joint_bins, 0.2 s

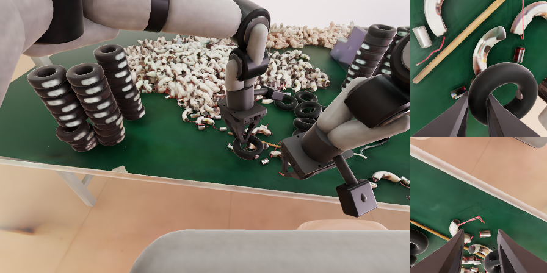R joints -109 68 -104 -131 -49 -44 -38, 298 -120 68, 20 7 -98, -37 93 -1, 34. L joints -92 17 -83 -87 89 71 -18, 403 -28 48, -18 -13 -97, -86 -45 22, 18. Torso joints 429. Base. Camera 61 59 407, 69 0 -72, 0 -100 0

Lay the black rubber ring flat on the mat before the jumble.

118 164 119 128 104 105 148 96 126 101 127 143 168 127 162 34 128 128 128 128
